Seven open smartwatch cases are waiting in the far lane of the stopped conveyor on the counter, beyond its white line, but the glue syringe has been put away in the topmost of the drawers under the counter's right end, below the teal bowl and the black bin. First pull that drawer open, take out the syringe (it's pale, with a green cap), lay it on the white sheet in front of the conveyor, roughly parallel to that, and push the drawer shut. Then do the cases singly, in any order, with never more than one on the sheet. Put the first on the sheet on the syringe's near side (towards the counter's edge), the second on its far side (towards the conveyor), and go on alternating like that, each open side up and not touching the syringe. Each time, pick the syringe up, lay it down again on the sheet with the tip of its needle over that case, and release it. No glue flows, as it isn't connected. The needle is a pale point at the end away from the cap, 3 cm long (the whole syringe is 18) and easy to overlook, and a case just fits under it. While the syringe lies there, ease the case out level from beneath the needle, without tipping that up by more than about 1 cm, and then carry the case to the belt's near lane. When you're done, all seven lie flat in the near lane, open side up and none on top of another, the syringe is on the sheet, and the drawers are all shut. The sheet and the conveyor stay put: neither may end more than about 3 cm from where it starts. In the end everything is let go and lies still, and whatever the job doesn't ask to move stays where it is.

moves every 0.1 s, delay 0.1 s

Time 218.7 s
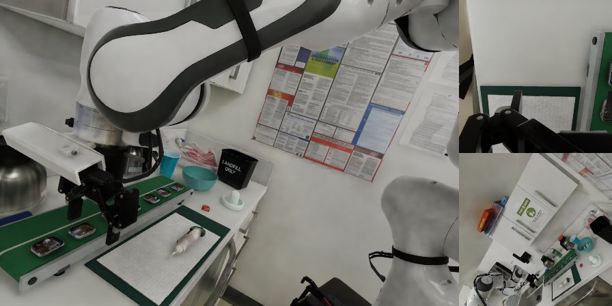C513 R460577335501600500407501537088e564455323

R502495500
hold
hold
R499502501
R498502501
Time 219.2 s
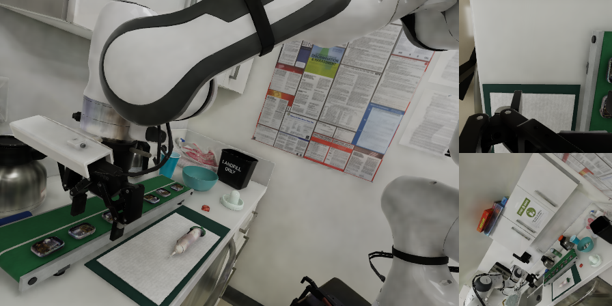C513 R461575335500600500407500537088e566454324

R498502501
R498502501
R498502501
R498502501
R498502501
R498501501
R498501501
R498501500
R498500500
R498499500
R498499500
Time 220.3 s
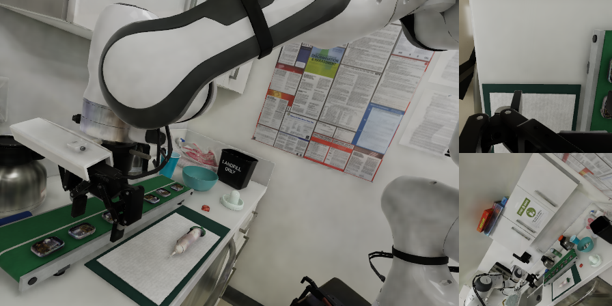C513 R461575336500600500407500537088e566454324

R498499500
R498499500
hold
hold
hold
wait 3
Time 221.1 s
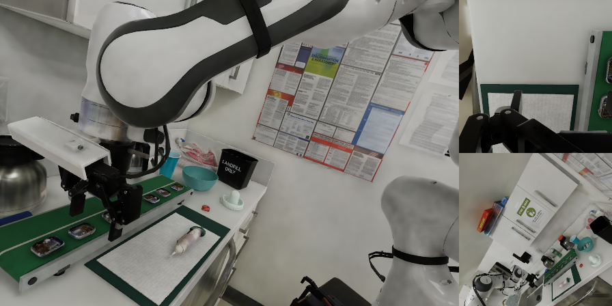C513 R460575336500600500407500537088e566454323

hold
hold
hold
hold
hold
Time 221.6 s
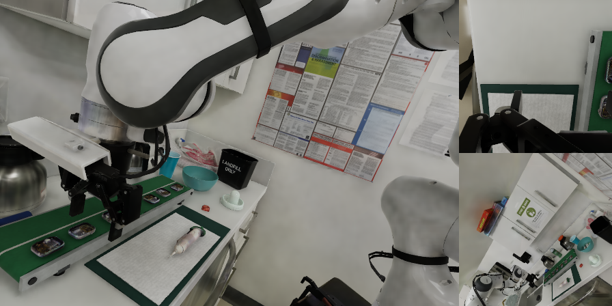C513 R460575336500600500407500537088e566454323

hold
hold
hold
hold
hold
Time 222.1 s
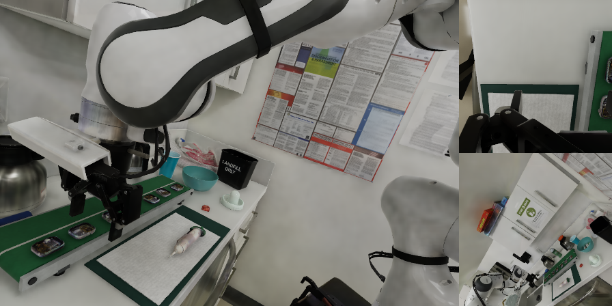C513 R460575336500600500407500537088e566454323

done
